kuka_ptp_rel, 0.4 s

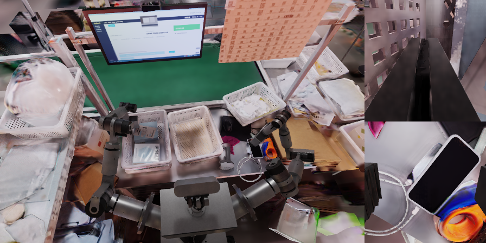R joints 125 -47 -67 -112 66 138 -1, 344 -449 185, 20 3 -98, 60 -79 10, 72. L joints -43 79 -97 76 0 54 -18, 535 375 128, 0 7 -100, 3 -100 -7, 0. Camera -182 48 1290, 55 -3 -84, -10 -99 -3

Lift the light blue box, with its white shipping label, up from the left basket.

L: PTP_REL {A1 0.31, A2 3.28, A3 -2.26, A4 -1.67, A5 -1.06, A6 0.37, A7 -2.69}
